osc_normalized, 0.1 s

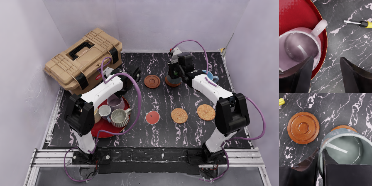R 448 -132 153, 74 34 -58, 38 -92 -5, 7. L 343 158 127, 46 42 -78, 79 -60 14, 46. Camera -172 28 947, 52 2 -86, 0 -100 -2

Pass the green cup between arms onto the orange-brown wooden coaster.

[0.048, 0.030, -0.022, 0.003, 0.013, 0.002, 1.00, 0.002, 0.002, 0.001, 0.002, -0.001, -0.006, 0.00]
